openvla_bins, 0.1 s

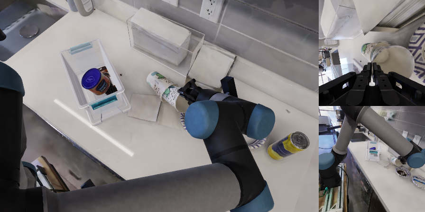R 80 -45 682, -49 -29 82, 37 79 49, 4. Camera 725, 0 -45 -89

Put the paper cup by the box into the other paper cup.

126 124 127 127 129 128 0
